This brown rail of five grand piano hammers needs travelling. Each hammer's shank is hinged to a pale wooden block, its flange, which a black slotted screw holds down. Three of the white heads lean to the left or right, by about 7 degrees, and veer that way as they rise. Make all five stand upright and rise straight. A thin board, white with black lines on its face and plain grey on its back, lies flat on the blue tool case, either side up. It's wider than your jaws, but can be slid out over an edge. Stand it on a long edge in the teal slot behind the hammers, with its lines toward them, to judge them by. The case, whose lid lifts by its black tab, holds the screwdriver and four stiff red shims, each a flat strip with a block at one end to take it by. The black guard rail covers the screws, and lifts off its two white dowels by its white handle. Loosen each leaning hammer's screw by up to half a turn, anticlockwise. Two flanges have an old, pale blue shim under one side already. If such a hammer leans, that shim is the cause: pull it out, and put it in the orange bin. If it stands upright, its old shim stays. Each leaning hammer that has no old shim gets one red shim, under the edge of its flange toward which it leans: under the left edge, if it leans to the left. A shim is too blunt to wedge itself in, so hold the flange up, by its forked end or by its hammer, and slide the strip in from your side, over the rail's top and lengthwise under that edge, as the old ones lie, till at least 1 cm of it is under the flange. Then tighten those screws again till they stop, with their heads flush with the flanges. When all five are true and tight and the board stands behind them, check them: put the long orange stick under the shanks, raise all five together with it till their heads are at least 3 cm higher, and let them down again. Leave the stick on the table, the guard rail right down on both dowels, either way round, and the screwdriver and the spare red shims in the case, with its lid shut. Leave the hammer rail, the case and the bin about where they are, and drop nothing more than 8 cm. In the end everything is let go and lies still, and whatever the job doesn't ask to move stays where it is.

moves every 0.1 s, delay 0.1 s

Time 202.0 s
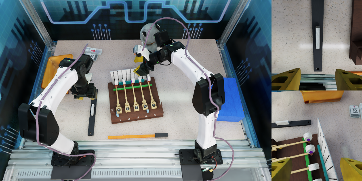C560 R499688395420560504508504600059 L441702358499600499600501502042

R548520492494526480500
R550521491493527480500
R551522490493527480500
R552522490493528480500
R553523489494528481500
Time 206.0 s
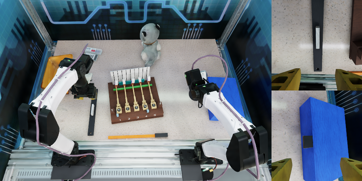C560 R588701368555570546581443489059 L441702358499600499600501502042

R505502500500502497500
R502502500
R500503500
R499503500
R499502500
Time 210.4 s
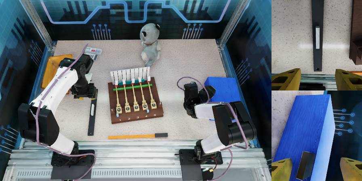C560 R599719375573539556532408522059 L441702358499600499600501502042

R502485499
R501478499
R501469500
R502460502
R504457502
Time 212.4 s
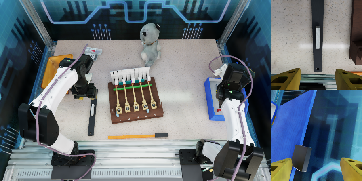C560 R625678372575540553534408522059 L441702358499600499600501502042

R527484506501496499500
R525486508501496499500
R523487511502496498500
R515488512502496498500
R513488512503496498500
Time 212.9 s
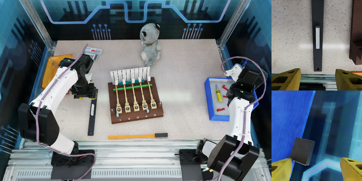C560 R636676370575541552533409524059 L441702358499600499600501502042

R512489512503496499500
R514489512503497499500
R512490511503497499500
R511490511503497499500
R510490511503497499500
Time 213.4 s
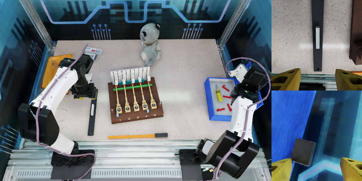C560 R640676370575541552533409525059 L441702358499600499600501502042

R511490511503498499500
R511490511503498499500
R509490511503498499500
R506490511503498499500
R504489511503498499500
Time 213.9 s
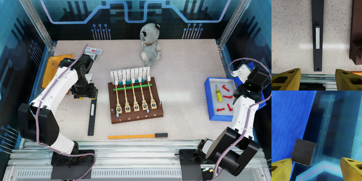C560 R643676370574541552533409525059 L441702358499600499600501502042

R503489511503498499500
R503488511503498499500
R503488511503498499500
R502489510503498499500
R501491507504498499500
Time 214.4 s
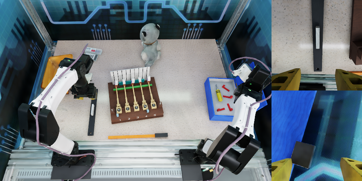C560 R644676371574541553533409525059 L441702358499600499600501502042

R500494504503499499500
hold
hold
R500503499
R500503499
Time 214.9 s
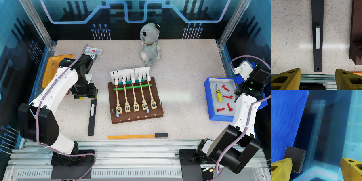C560 R644673373574539555531408522060 L441702358499600499600501502042

R500503499
R500502499
R500502499
R500502499
R500502498
R500502498
R500502498
R500502499
R500502499
R500503499
R500502499
R499502499
R492503495
R486504491
R477505485500501502500
R470505480500501504500
R471507482502503510500
R475511485503506517500
R479517490503508522500
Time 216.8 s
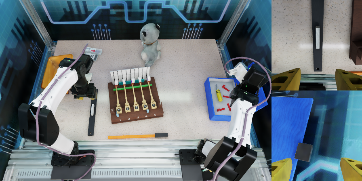C560 R636673370571540558535409520060 L441702358499600499600501502042

R481514493504509525500
R484508496505510525483
R484509498505510526483
R482513499504510527490
R479515499504510528500
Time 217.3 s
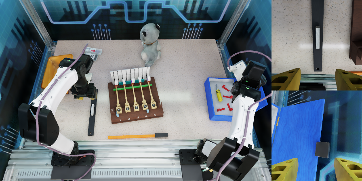C560 R631676368564556553561421510043 L441702358499600499600501502042

R478514499503510528500
R478513499503511528500
R478512499502512527500
R478512499501512526500
R478512498500513525500
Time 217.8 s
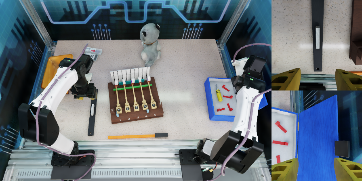C560 R625679370552571548582443496043 L441702358499600499600501502042

R478513497499514525500
R478512497499516525500
R477512496498517526500
R477512496497517525500
R477511495496518524500
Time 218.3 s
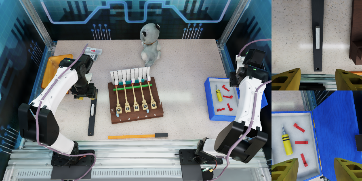C560 R620683371539583540592467478043 L441702358499600499600501502042

R476511495495518524500
R477511494494518522500
R481509493495513517500
R482508491494512515500
R482507492494512515500
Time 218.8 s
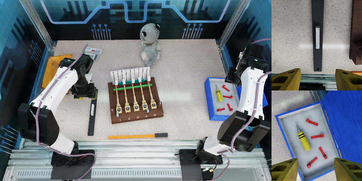C560 R616685372527591531591487460043 L441702358499600499600501502042

R482507494494512515500
R482507494493512515500
R482508492493512515500
R485505492494508511500
R487504491495504508500
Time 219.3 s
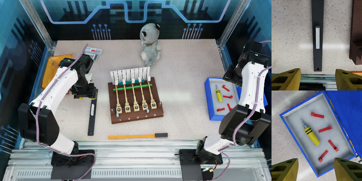C560 R613687372518595525584498447043 L441702358499600499600501502042

R489502492495501506500
R491502493496500504500
R492502494496499504500
R492502493496499504500
R493502494496499503500
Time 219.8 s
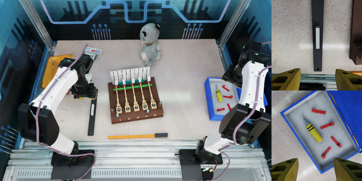C560 R611687371515596523583500444043 L441702358499600499600501502042

R495501496498499502500
R497501498
hold
hold
hold
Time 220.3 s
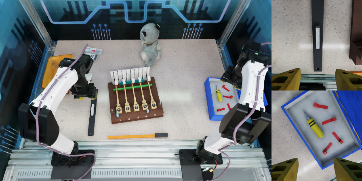C560 R610688370513597521583501445043 L441702358499600499600501502042

hold
R501506502497496500500
R502513505495492500500
R503523509491486501500
R504529512489480501500
R504532514489476501500
R504532515490474502500
R504530516490473502500
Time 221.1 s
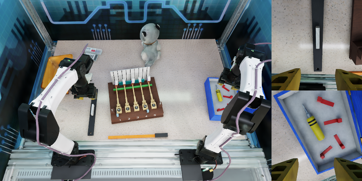C560 R610699373507599508591497458043 L441702358499600499600501502042

R505528517492473503500
R504520513495479502500
R503517511496481502500
R503514510497483502500
R503515511497484502500
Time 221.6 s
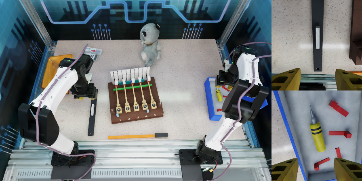C560 R612708378502600499598497482043 L441702358499600499600501502042

R501516508496485502500
R501512506497488502500
R501509505497490502500
R501508505498491501500
R500509504497491502500
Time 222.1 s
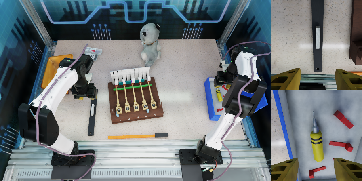C560 R613713381501600495600499494043 L441702358499600499600501502042

R500511502496490502500
R500510502496491502500
R499508500497493502500
R499504498497494501500
R499503498498495501500
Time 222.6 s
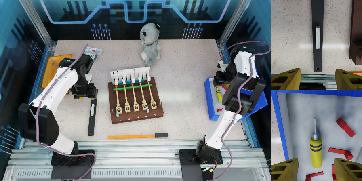C560 R613716382500600493600500500043 L441702358499600499600501502042

R499502498498496501500
R499503498498497501500
R499502498498497501500
R498502497
R499501497
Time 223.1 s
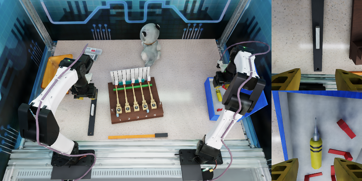C560 R613716382500600492600500503043 L441702358499600499600501502042

R499500498
R499500498
hold
hold
hold
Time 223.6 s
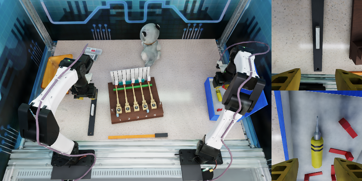C560 R613716382499600491600501504043 L441702358499600499600501502042

R500508498
R500515496
R500522495
R501523497
R504517501
R505515504503500498500
R504514504503500498500
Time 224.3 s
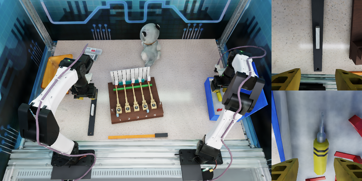C560 R612722379498599489600502504043 L441702358499600499600501502042

R504515502
R504514501
R504514502
R504515502
R504516501
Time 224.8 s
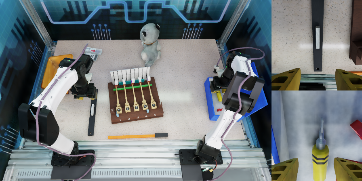C560 R612725380499600490600502505043 L441702358499600499600501502042

R503514500
R503512500
R503512500
R503512500
R503512500
R502511499
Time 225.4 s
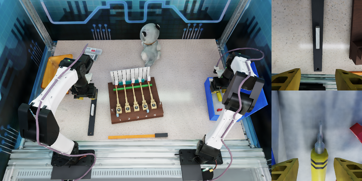C560 R612726380499600491600501505042 L441702358499600499600501502042

R501510498
R501510498
R500510498499501500460 L509498501501502497500
R500510498499501500460 L518496501503504494500
R500507499500501500480 L532493503506508490500
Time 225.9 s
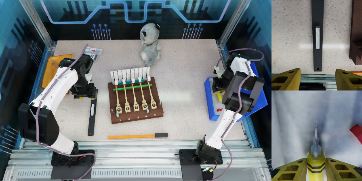C560 R613727380500600491600501505021 L441702357500600499600500502042

R500506499500501500481 L544489504508510485500
R500506499500501500481 L541488505509509485500
R500506499 L543485506510510483500
R500506499 L546484507512510482500
R500506499 L543485507511510484500
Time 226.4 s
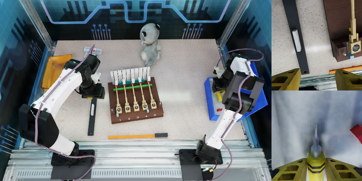C560 R613727380500600491600501505020 L453701358512599503599488490042

R500500499 L545484507511511482500
R501493499 L547484507510512481500
R501491499 L542485506509511483500
R500479499 L546484506510513482500
R501467499 L548483506511514481500
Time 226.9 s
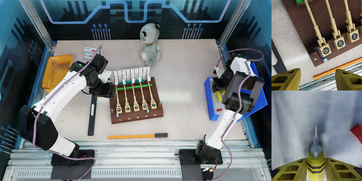C560 R613727380500600491600501505020 L468698359529595509594473477042

R501465500 L543484506510513483500
R496464499501503500490 L546483506510514482500
R490465494501506502490 L549483507510515481500
R489468494501506502490 L544485506509514483500
R481468495505512503490 L547486507509515482500
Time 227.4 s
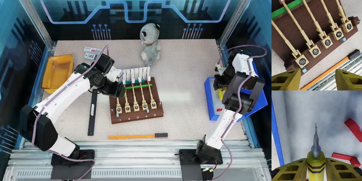C560 R612721380498599489600502504020 L482694359546588511584461462042

R474468496507516503490 L550486508509517481500
R475470496508516503490 L545488507508515483500
R470474493507518504490 L548485507509516482500
R467478492506521506490 L551481508510517480500
R472481494506519505490 L546482507510516482500
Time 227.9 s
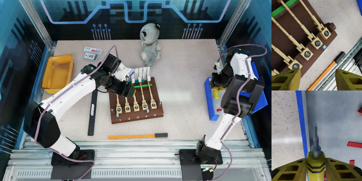C560 R604716378494600492599506491020 L495692360560579507571451449042

R468479497507522507490 L543481508510515483500
R463478498508526508490 L541477508510514483500
R458478497508528509490 L533478508509511485500
R455477498508529510490 L525481506508508488500
R458477499507528511490 L518484505507506491500
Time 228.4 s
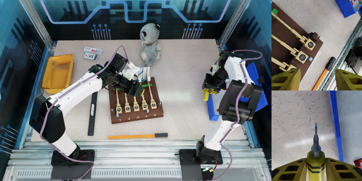C560 R590714374484599496594514468020 L505691361570571503558446439042

R460479500505528511490 L515486504506505492500
R460480500504528512490 L514487504506505493500
R458480499502528513490 L514487504505505493500
R456479498501528515490 L512489503505504494500
R454477498500529516490 L508492503503502496500
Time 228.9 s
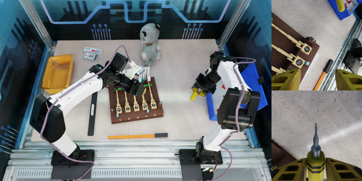C560 R575711371472596501579523443020 L508689362573568503553445435042

R454478497498528516490 L504496502
R454478498497527516490 L501498501
R456478498496526516490
R459479498495525516490
R459478498493524516490
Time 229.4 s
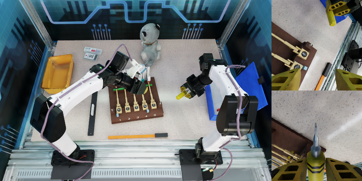C560 R558708368459591503556528422020 L509687362576565503550445433042

R458478497492523516490
R455477496490523517490
R453477495488523518490
R454476496487522517490
R458476496487521516490
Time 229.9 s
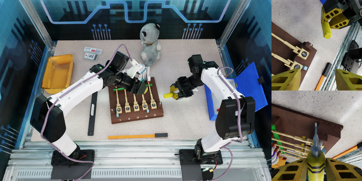C560 R542706365446584499532520408020 L509687362576565503550445433042

R468478498491517514490
R474479498492515512490
R477479499493512511490
R477479499494510510490
R479480499495509510490
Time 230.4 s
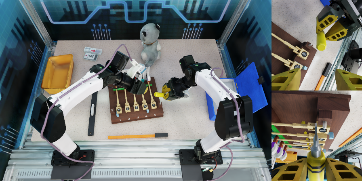C560 R532704364438578496515508402020 L509687362576565503550445433042

R484481500497508509490
R486482500498507508490
R487483499498506508490
R486483498498505508490
R486483498498505508490
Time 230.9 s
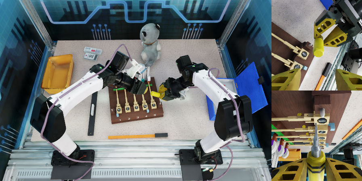C560 R528703363435576495509501400020 L509687362576565503550445433042

R486483498498505507490
R489484499499504507490
R492484499500503506490
R495485500501502506490
R495485500502502505490
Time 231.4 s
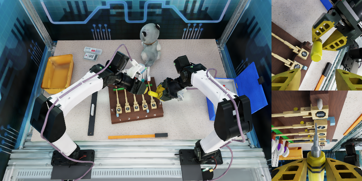C560 R525702362433574494505497400020 L509687362576565503550445433042

R495485500502501505490
R496485500502501505490
R496486499502501504490
R497488500502501503490
R498492500
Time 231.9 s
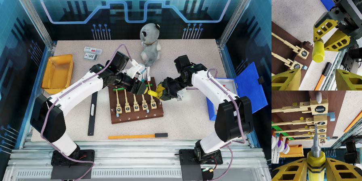C560 R524700362430572495504498400020 L509687362575566503550445433042

R499497501
hold
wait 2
L506504500
L512508500499501499500
L519513500
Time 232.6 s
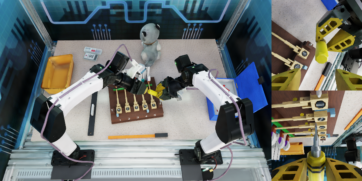C560 R524698362429571496504498400020 L509687362575566503551445434042

L522513501
L518509503502501497500
L516506504502501497500
L513506505502500497500
L513508504
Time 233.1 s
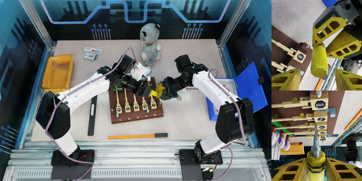C560 R524698362429571496504498400020 L515692361575566500550444434042

L512506503503500498500
L511506503503500498500
L510507503
L510508503
L509508503
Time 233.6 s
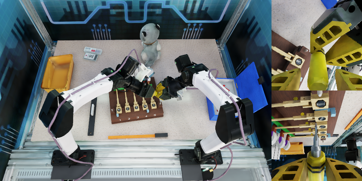C560 R524698362429571496504499400020 L519694361575566500550444434042

L507506502
L505505502
L503503502
L503503502
L503504502
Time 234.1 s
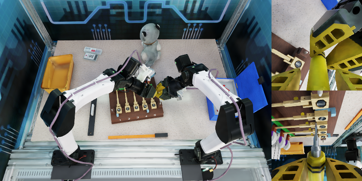C560 R524698362429571496504499400020 L520695362575566501550444434042

L503504502
L502504501
L501505500
L499505499
L499504499
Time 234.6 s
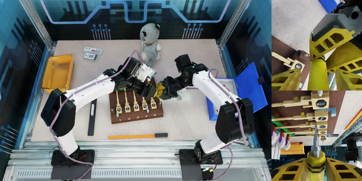C560 R524698362429571496504499400020 L521695362576565502549444433042

L499502499
hold
L500500500500500500460
L499500499499500500460
L499501500500500500480
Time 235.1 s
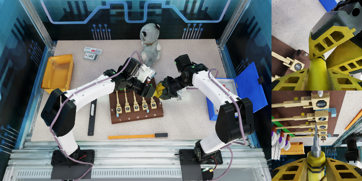C560 R523698362429571496504499400020 L521695362576565501548444433021

L499501500500500501480
L499501500500500501480
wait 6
R500500499500500500525
R500500499500500500525
R500500499500500500520
L501498500
L502495500
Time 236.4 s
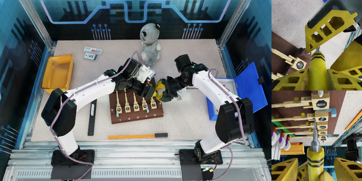C560 R523698362429571496504499400044 L520697362575566502551445434021

L502495500
L502495500
L502495500
R506495500 L502495500
R511489500 L502495500
R521479501 L502495500
R529471500 L502495500
R529472497 L502496500
R524476491497498501500 L502496500
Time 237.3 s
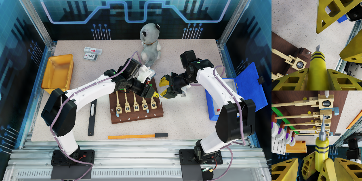C560 R529692365430571500502502400044 L520697362575566501550445433021

R514487487496497501500 L501496500
R507494487496497502500 L501496501
R502497490496498502500 L501497501
R502497493497499502500 L501497501
R502497494497500502500 L501498501
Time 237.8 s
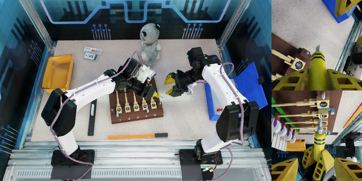C560 R533689364430572498504502400044 L520697362575566501549444433021

R501497495497500502500 L501498501
R501497496498500502500 L501498501
R500498498 L500498501
hold
hold
